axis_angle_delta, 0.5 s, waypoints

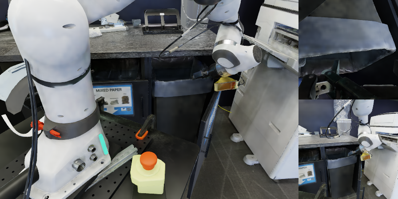R 701 -118 -133, 37 68 -63, -81 57 14, 88. Camera -225 -334 339, 72 41 -56, 49 -87 0

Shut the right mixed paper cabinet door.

position: -4.7 -14.6 -1.7; rotation: -0.61 0.01 0.79 17.6
